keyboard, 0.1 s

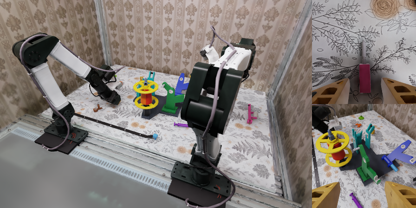R 162 325 656, -58 45 69, 76 -1 65, 53. L -233 580 845, 26 87 42, 86 -1 -51, 38. Camera 598, 0 58 82, 100 0 0

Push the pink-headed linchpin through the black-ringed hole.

L> f3 j1 x1
